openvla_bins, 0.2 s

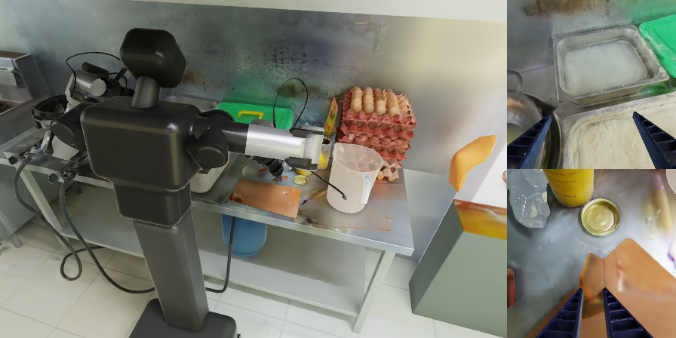R 109 39 1316, 44 52 74, 53 51 -67, 25. L -525 -324 1427, 40 -2 92, 87 32 -37, 103. Camera 886, 0 -79 -61

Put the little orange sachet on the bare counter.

128 127 129 127 128 128 33 128 128 128 128 128 128 255
